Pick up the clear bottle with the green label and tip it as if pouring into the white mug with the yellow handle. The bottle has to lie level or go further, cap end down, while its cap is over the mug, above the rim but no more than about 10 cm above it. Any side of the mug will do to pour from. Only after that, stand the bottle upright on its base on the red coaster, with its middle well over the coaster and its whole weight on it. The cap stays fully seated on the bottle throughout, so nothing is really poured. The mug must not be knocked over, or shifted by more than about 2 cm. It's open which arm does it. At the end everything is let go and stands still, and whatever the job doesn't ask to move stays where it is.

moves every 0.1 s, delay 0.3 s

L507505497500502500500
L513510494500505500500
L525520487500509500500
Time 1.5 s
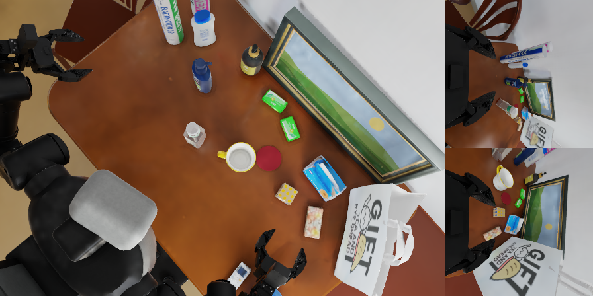C582 R547834232547558566582497443093e448825165 L403802362579557522529498404092e336813291

L534528482500512499500e500503485
L540533477499515499500e498501484
L538537476498516500500
L540538474498517499500
L539538473498517499500
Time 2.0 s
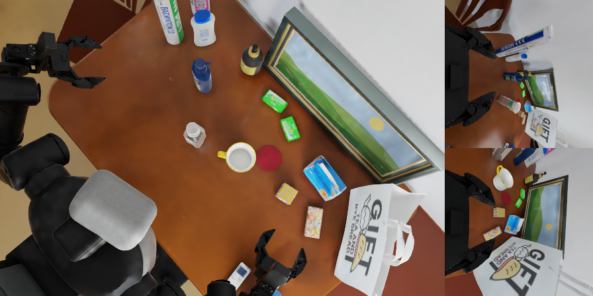C582 R547834232547558566582497443093e448825165 L416812356582557510513500401092e338815287

L538538471498517499500
L537538471498517499500
L536539470498517499500e501500509
L535538469499517498500e503501511
L534538467499517497500
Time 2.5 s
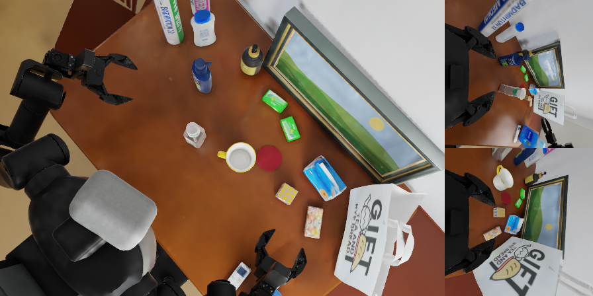C582 R547834232547558566582497443093e448825165 L436831343582555484482498402092e339817286

L534538468499516498500
L530534472499513498500
L527529475499510498500
L519521482499507499500
L513514487500505499500
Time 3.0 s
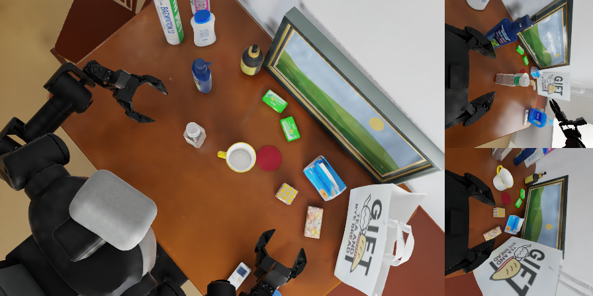C582 R547834232547558566582497443093e448825165 L453849328577551462456500410092e343818290

L507507495
L502503498
hold
hold
L507503495
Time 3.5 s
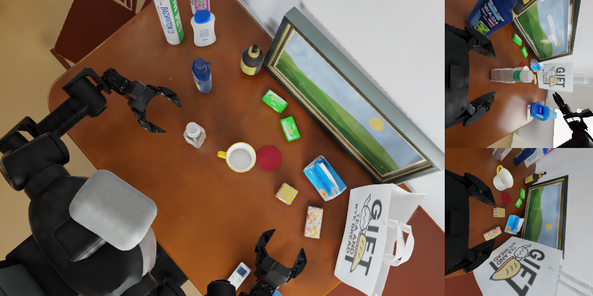C582 R547834232547558566582497443093e448825165 L458855322575550456449500414092e347820292

L514507489
L526509480
L535511476
L532508477499501499494
L525506482499501499494
L517505489500500500487
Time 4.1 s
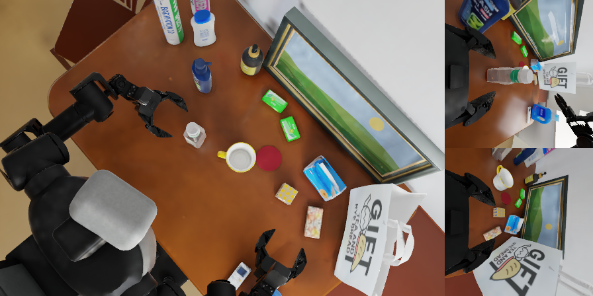C582 R547834232547558566582497443093e448825165 L468859317575551457450500413092e350822291

L512503492500500500489
L506501496500501500460
L502501499500500500460
L501501500500500500467
L500500500500500500483
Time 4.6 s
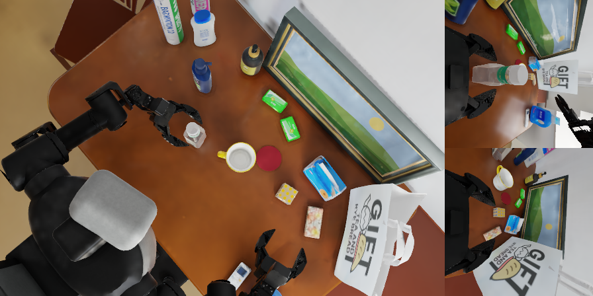C582 R547834232547558566582497443093e448825165 L476861311575550456449500414072e356825291

L500501499500500500483
L500501499500500500483
L500495500
L500489500
L500480500
L500474501
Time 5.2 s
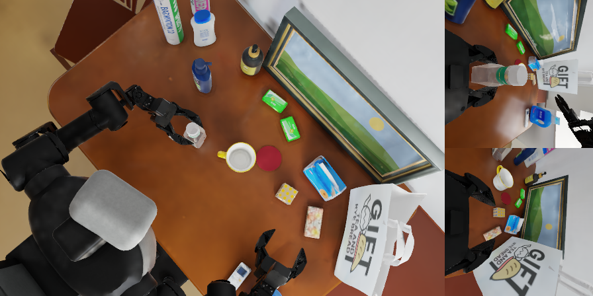C582 R547834232547558566582497443093e448825165 L476861311575550456449500414055e356825291

L501475501
L501479501
L500488501500500499487
L500495501500500500495
Le498498505
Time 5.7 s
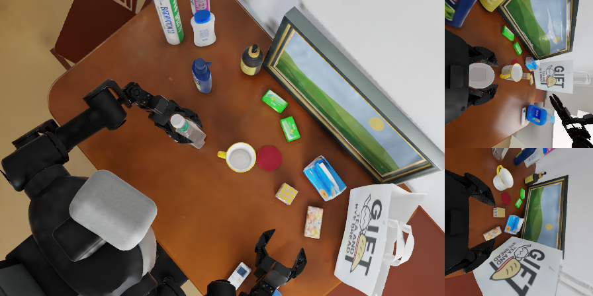C582 R547834232547558566582497443093e448825165 L476852311575550456449500414042e356825292

L500500500
hold
hold
hold
hold
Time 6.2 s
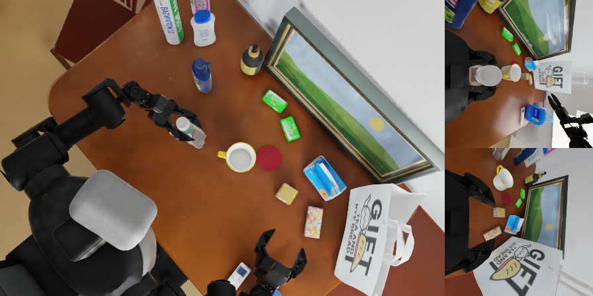C582 R547834232547558566582497443093e448825165 L476851311575550456450500414038e356824294

L502500499501500502500
L505501498502500504500
L508502496504500506500
L510502494505500507500
L510503494505500508500
L510503494505501508500
L508502494504501506500
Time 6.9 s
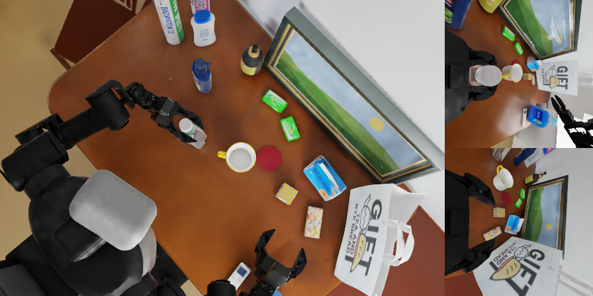C582 R547834232547558566582497443093e448825165 L478852310570558459450500413038e359824297

L506501496503501504500
L503500497501500502540
L501499499500500500540
L500499500500500499536
L500499500500500500518
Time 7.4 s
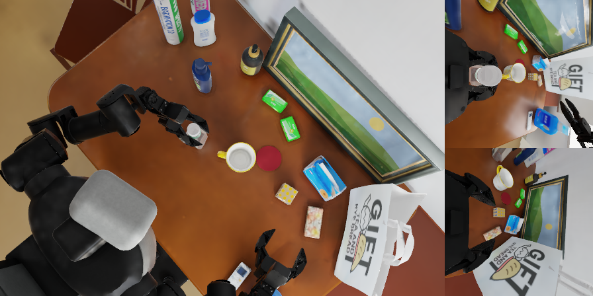C582 R547834232547558566582497443093e448825165 L482853308564567463450499413047e365824303

L500499500500500500507
hold
hold
hold
hold
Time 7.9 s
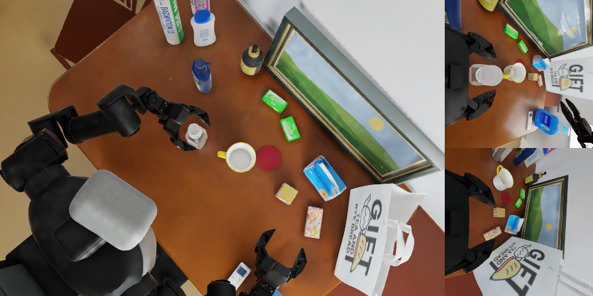C582 R547834232547558566582497443093e448825165 L481853308564567463450500414084e364824302

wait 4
L497508501499499498500
L494515503497499495500
L489525504495498495500
L487528507495497494500
L488524505496498496494
L491518505497498498494
L496508502498499499460
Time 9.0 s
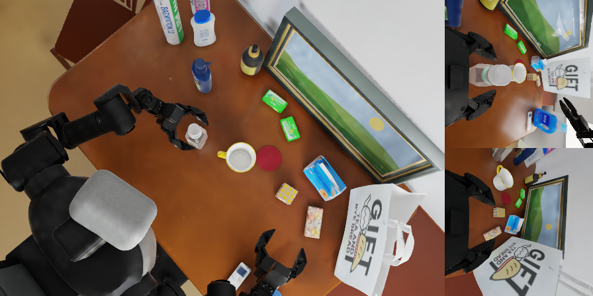C582 R547834232547558566582497443093e448825165 L479859309571558461450501413084e359825297

L498504500499499500460
L500501499500500500468
L500501499499500500485
L500501499499500500485
L500501499500500500485
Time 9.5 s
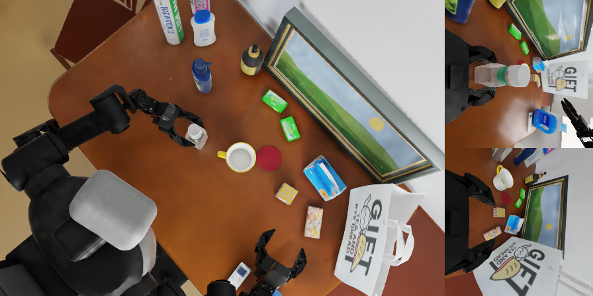C582 R547834232547558566582497443093e448825165 L477864310573556460452500412053e356824293

L500495499
L500489500
L500480500
L500475502
L501476502
L501481502
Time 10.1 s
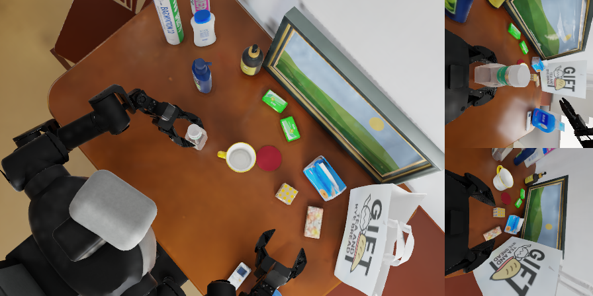C582 R547834232547558566582497443093e448825165 L477860310572556460452499412053e356824293

L501489502
L501495502
hold
hold
hold
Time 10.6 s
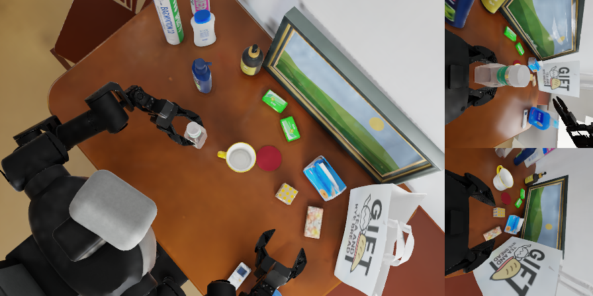C582 R547834232547558566582497443093e448825165 L477853310573556460452500412053e357824295

L507498503504499499490
L513497505508499497490
L524496504516498495490
L531496505522497494490
L533493500524498493490
L532494500526497494490
L530495498527497494490
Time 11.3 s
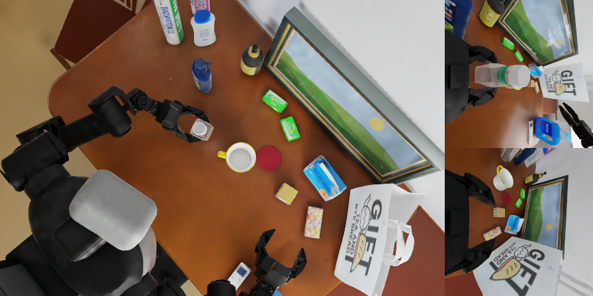C582 R547834232547558566582497443093e448825165 L486852315578559478457523413053e358825295

L528495496526498494490
L526497497526498495490
L525497497526498495490
L524497497526498495490
L522498498526499495490
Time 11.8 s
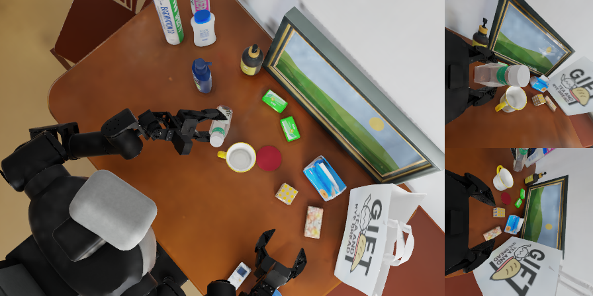C582 R547834232547558566582497443093e448825165 L500848319584552514469568434053e363826295

L522498499527499495490
L521498499527500495490
L520499499527501496490
L519500501528500496490
L517501500525500497490
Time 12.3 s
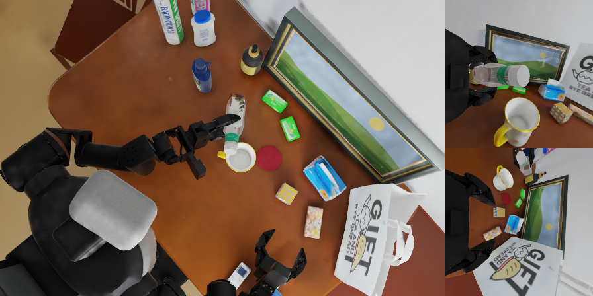C582 R547834232547558566582497443093e448825165 L511845321588528539480595475054e371828294

L514502499521500498490
L509501500515500498490
L505502498510500499490
L502501498506500499490
L502500498e503499505
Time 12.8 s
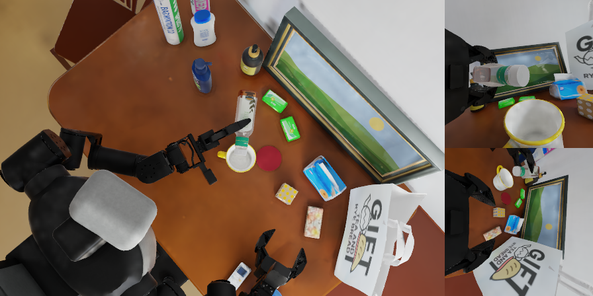C582 R547834232547558566582497443093e448825165 L518844323589505546486598517054e378829294

Le502499506
hold
hold
hold
hold
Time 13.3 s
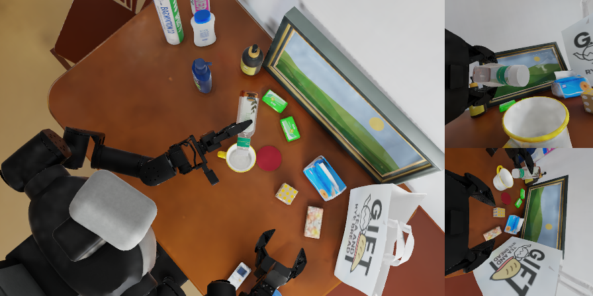C582 R547834232547558566582497443093e448825165 L519844322589501546487597522054e381829294

L500501500495500501490
L501501500491499501490
L505498499484497501490
L508499498477496501490
L513495494474496499490
L515496494473497498490e517501495
L517496492472497496490e519500497
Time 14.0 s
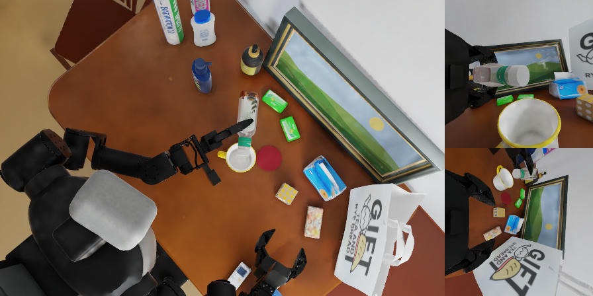C582 R547834232547558566582497443093e448825165 L521846322587515547483599499054e383829293

L520494492473497495490
L522495489473498495490
L522497491473497495490
L522498490473496494490e522497495
L522500489473496495490e522496498
